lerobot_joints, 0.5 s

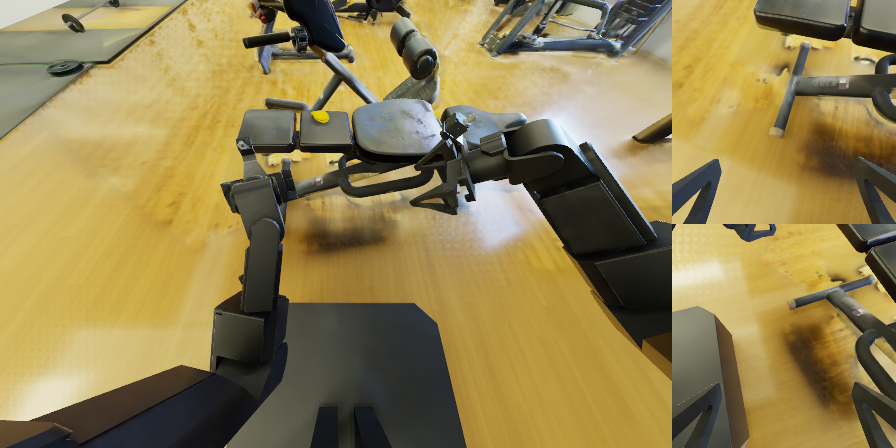R joints -27 43 24 -110 -71 36 69, 484 -145 182, 21 72 -66, 96 -29 0, 99. L joints 7 4 -9 116 -23 21 -80, 530 211 112, 69 30 -66, 35 -93 -6, 99. Torso joints 240. Base. Camera 217 27 479, 50 0 -87, 0 -100 0
{"right_j1.pos": -27.3, "right_j2.pos": 43.3, "right_j3.pos": 24.3, "right_j4.pos": -109.8, "right_j5.pos": -70.9, "right_j6.pos": 36.2, "right_j7.pos": 69.5, "right_grip.pos": 99, "left_j1.pos": 7.0, "left_j2.pos": 3.8, "left_j3.pos": -9.3, "left_j4.pos": 116.1, "left_j5.pos": -22.8, "left_j6.pos": 21.4, "left_j7.pos": -79.7, "left_grip.pos": 99, "t1.pos": 240.0, "forward.pos": 0.0, "left.pos": 0.0, "turn_left.pos": 0.0}

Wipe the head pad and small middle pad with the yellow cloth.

{"right_j1.pos": -27.3, "right_j2.pos": 43.3, "right_j3.pos": 24.3, "right_j4.pos": -109.8, "right_j5.pos": -70.9, "right_j6.pos": 36.2, "right_j7.pos": 69.5, "right_grip.pos": 99, "left_j1.pos": 7.0, "left_j2.pos": 3.8, "left_j3.pos": -9.2, "left_j4.pos": 116.1, "left_j5.pos": -22.7, "left_j6.pos": 21.4, "left_j7.pos": -79.6, "left_grip.pos": 99, "t1.pos": 240.0, "forward.pos": 23.8, "left.pos": -7.5, "turn_left.pos": 0.0}
